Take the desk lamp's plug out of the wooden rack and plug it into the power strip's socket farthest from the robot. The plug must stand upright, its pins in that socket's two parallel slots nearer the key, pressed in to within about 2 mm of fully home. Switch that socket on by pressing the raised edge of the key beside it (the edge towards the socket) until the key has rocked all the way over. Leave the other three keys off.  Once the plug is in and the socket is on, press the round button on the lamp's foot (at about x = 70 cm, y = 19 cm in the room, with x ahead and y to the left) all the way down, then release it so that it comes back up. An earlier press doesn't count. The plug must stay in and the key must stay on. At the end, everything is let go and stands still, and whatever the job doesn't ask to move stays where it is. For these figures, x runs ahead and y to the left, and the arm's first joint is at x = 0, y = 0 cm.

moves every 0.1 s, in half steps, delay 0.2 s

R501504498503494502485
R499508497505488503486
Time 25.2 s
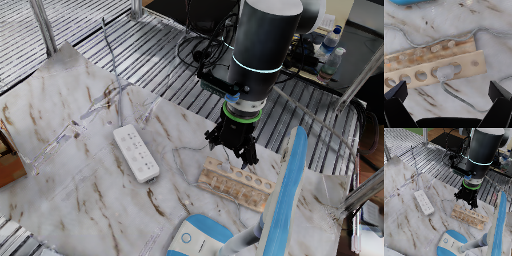C552 R545670352503599489580492441096e552504457

R502508492506486501486
R501508494504488500486
R501506491503488502486
R499508495505490503486
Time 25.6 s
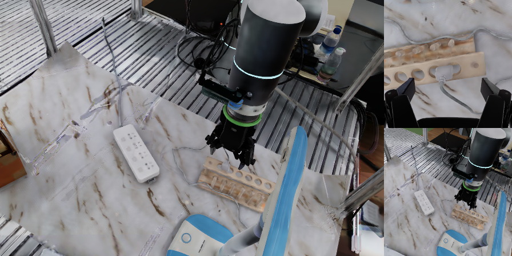C552 R545671352502600493585495447082e551505455

R501508494504492500500
R502506492504490500485
R500506496504492500485
R501506494503492502486
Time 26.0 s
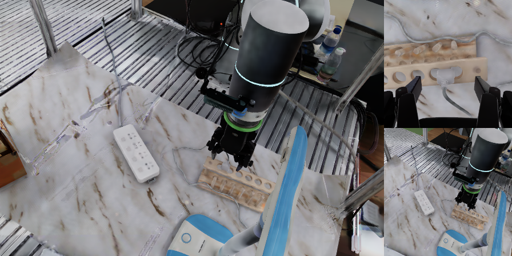C552 R545673352501600496588497453068e551506452

R500506496503492502500
R502506497503492502500
R502506497502494501492
R503506495500496500492
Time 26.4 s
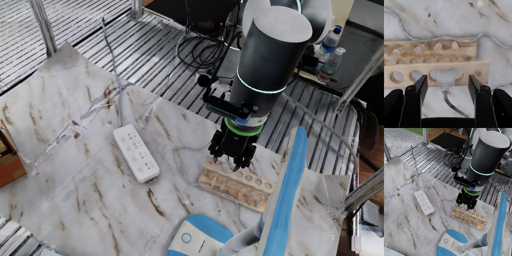C552 R545674351500600499591500458053e550506449

R500508496501496498492
R500508496
R499506497502500501500
hold
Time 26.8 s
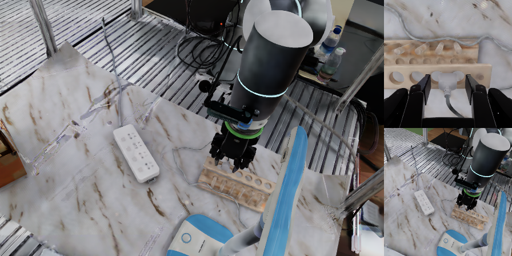C552 R545675351500600500592500462045e550507448

hold
hold
hold
R500500500500500500460
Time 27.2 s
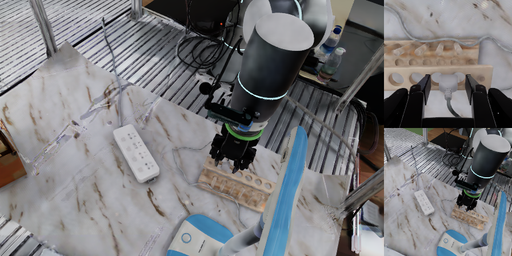C552 R545675350500600500592500462045e550507447

R500500500500500500460
R500500500500500500460
R500500500500500500472
R500500500500500500475
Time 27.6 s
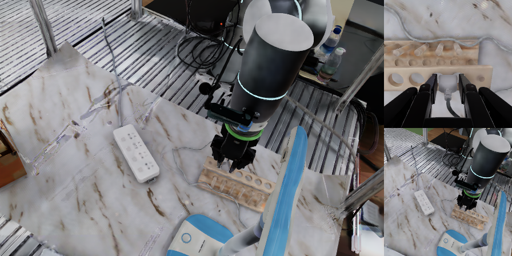C552 R545675350500600500592500462026e550507447

R500500500500500500475
R500500500500500500475
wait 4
R500492500
R500486500
R501476498
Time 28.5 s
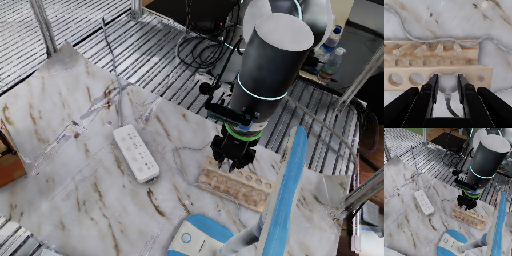C552 R545675351500600500592501462025e550507447

R501468494
R497464493
R495462492
R494470494
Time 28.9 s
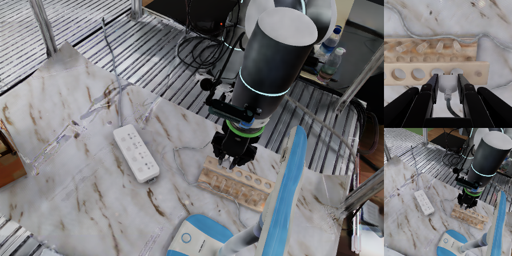C552 R545672351499600501592501462025e551506449

R493472493
R488472497
R490478496
R494486494
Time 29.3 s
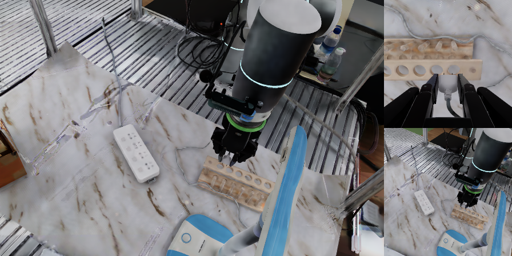C552 R544667351499600501593501462025e551505452

R499496497
hold
hold
R438518490499520497490e487508478
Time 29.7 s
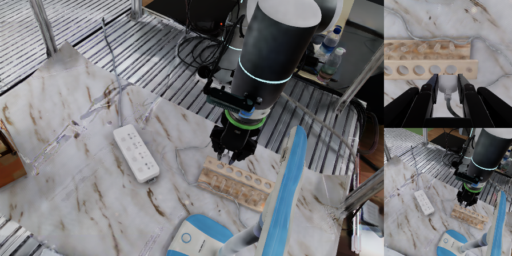C552 R543665351499600501592501462025e551505453

R293564491499566497490e453530431
R308560500501558498490e456526438
R237586543504570500490e435542425
R264576546501566503490e437542434
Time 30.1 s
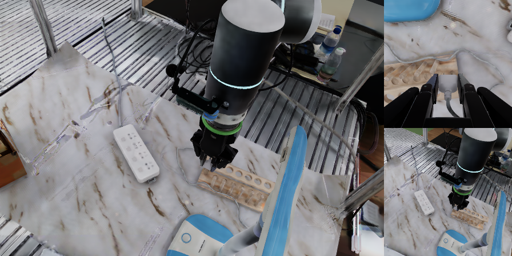C552 R518672349501600500578499438025e546508446

R325554545505544503490e454532456
R437524527504514500490
R499502495
R504498493
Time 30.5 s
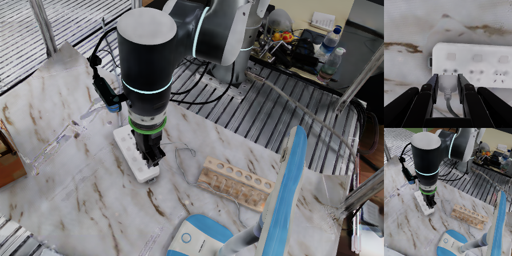C552 R489682356500600501557501418025e538514438

hold
hold
hold
R498504503
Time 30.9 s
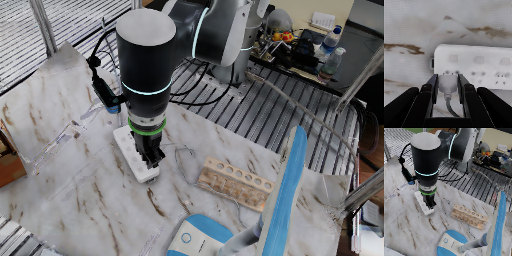C552 R489682355500600500558500418025e537514438

R498506508
R498508511
R499510513
R499508513
R497508512
R498508511
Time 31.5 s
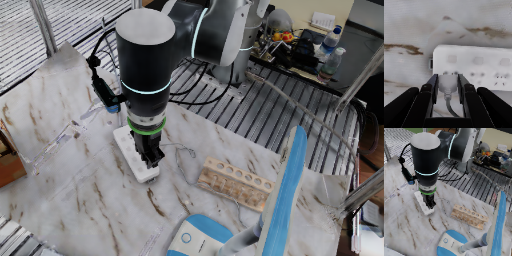C552 R488682355500600500558500418025e537514438

R498508508
R499510509
R499512509500502500490
R499512509
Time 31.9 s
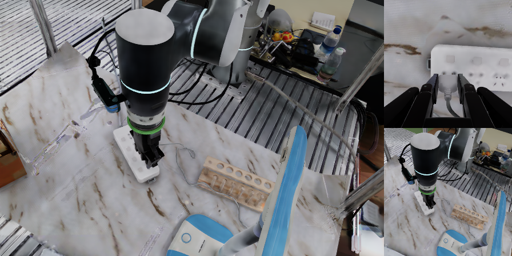C552 R488683356500600500558500418025e537514438

R501512510
R500512507
R500510507
R500510507
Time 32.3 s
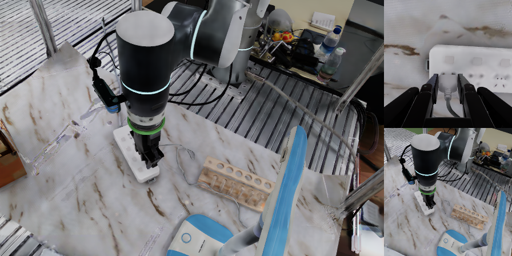C552 R488684356500600499557500418025e537514437

R501510505
R501508505
R501506505
R500504504
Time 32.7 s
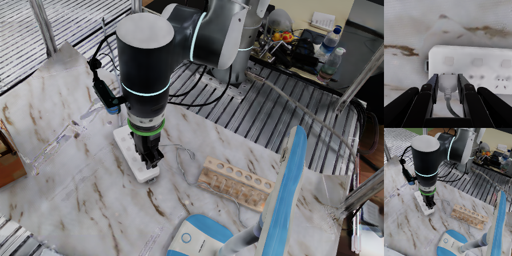C552 R488685356500600499557500418025e536515437

R500504504
R501504503
hold
hold
hold
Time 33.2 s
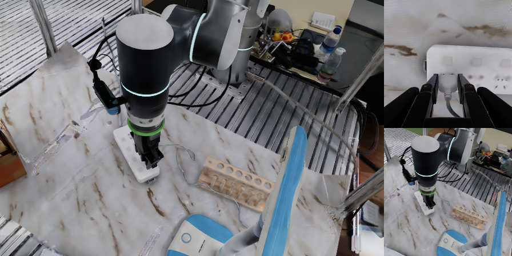C552 R488686357500600500557500418025e536515436

hold
R500502500
R500506500
R501508503
R501506503
R499504502
R500506500
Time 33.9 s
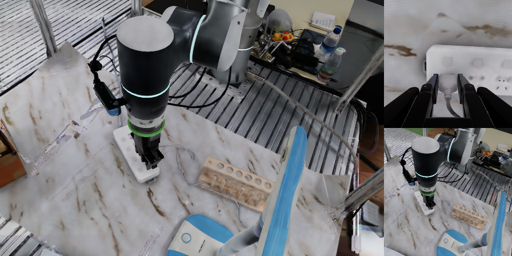C552 R488687357500600500557500418025e536515436

R500506500
R500504500
R500506500
R499508502
